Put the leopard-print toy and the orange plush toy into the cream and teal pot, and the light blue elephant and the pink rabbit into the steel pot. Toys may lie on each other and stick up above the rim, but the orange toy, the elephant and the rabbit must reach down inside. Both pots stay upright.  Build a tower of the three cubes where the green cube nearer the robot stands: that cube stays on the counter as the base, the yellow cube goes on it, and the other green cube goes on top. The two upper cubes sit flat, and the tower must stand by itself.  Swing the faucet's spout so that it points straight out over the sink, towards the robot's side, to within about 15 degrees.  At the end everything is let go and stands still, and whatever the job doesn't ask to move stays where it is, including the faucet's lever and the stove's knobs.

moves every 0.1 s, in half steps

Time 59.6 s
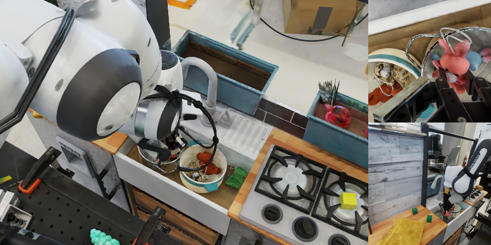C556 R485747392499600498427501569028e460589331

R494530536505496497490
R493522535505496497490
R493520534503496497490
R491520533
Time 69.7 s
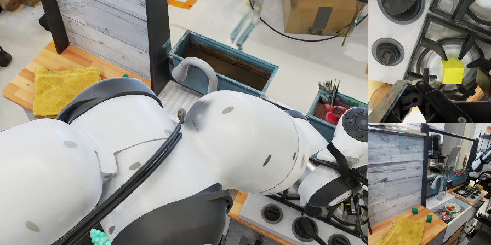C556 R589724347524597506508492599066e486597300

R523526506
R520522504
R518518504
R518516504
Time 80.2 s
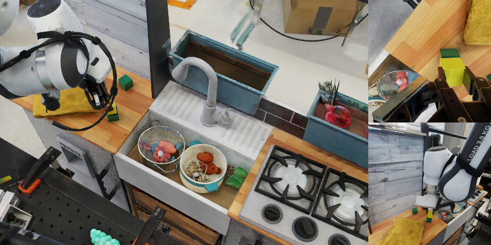C556 R448723413519598505477500597029e416570342

R504518506
R504522506
R504522506
R504522508
R503520509
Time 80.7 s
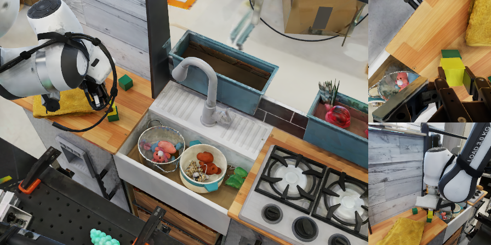C556 R448724412519598504476500597029e416571342

R505518510
R505518510
R505518510
R505516510
R503512509
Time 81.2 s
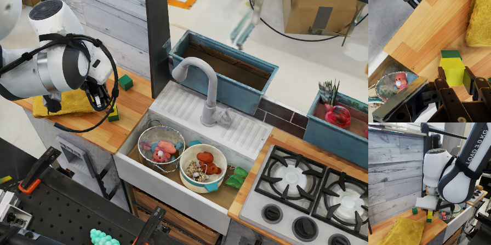C556 R448725413519598505476500597029e416572342

R502508507
R502508501
R501508496
R500508494
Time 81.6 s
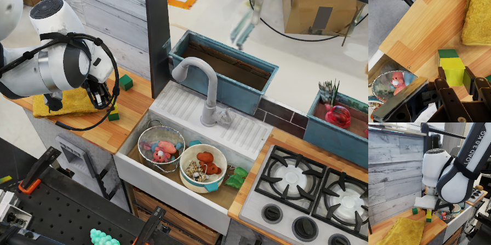C556 R448725414519598505475500597029e416573342

R500508494
R500508494
R500508494498502499540
R500508494498502499540
R500508494498502499540
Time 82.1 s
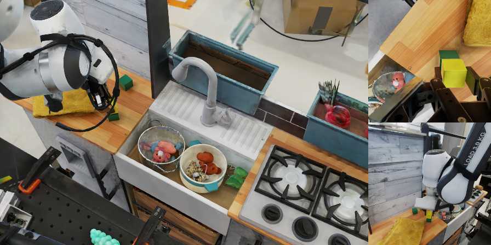C556 R448726413519598505475500597043e416573343

R501502496498502499536
R499492502500502500527
R501486504502502501518
R499486502500502500509
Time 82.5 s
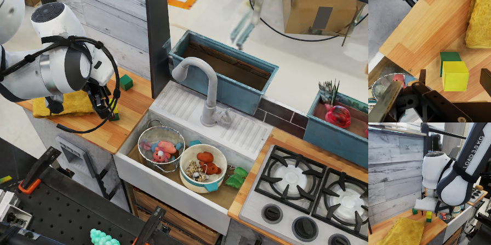C556 R448727414519598505475500597074e416574343

R499488497
R499490496
R499490496
R498492493
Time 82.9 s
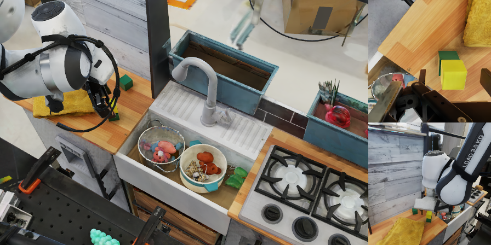C556 R449727414519598505476500597074e416574343

R498492493
R498496493
R498498493
R497476489500496500500
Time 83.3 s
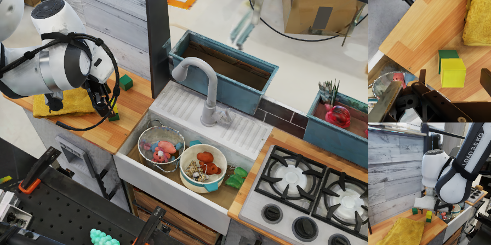C556 R449726414519598504476501597074e416573342

R496454486500494500500
R498420506501476498492
R502394526501460496492
R509404568502444494495
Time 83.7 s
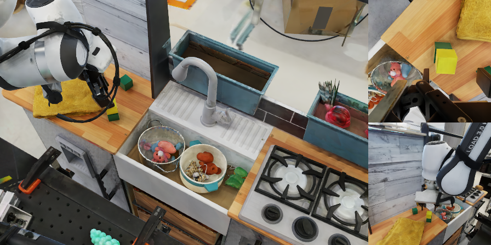C556 R448716417519598507466500594066e417567340

R515424602502436494500
R519472614502436494500
R526514618502440494500
R528548593502452494500
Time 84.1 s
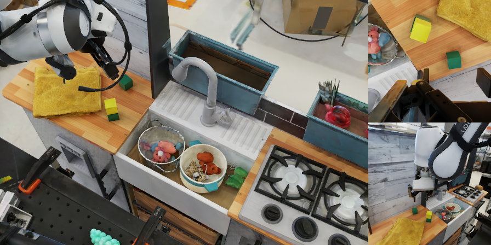C556 R450707430519597513441500581066e420565339

R524572573501462496500
R517568550501474496500
R511554537501482496500
R508534532503488497500
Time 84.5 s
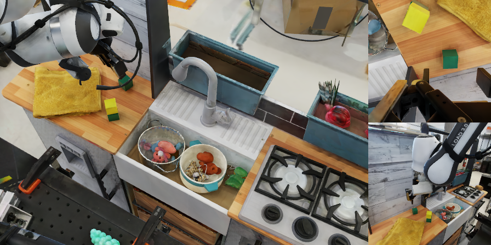C556 R452713434518597514433502574066e424572342

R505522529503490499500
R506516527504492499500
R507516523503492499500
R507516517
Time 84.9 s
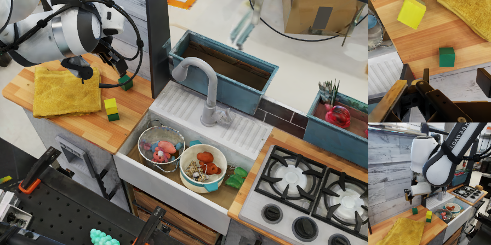C556 R452714436518597515431502572066e424574342

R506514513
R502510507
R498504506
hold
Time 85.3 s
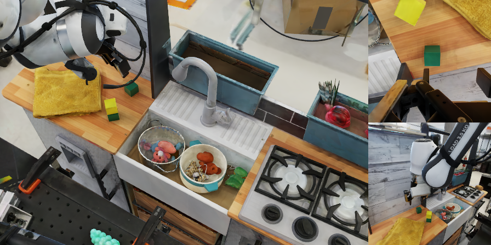C556 R453716437518597516430501571066e425577343

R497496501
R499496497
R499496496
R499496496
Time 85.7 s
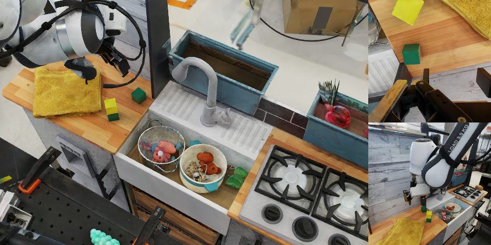C556 R452716438518597516430501571066e425577343

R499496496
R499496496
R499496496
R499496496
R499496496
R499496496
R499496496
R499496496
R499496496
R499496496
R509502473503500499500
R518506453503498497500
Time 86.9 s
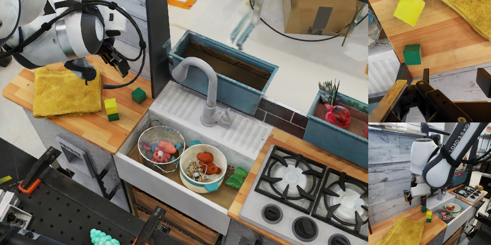C556 R453716437518597517430501571066e426576343

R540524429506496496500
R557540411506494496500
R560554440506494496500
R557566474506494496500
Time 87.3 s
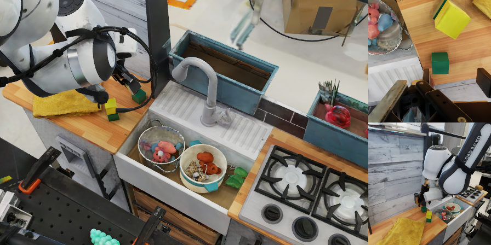C556 R461721426520596519428501570066e427575342

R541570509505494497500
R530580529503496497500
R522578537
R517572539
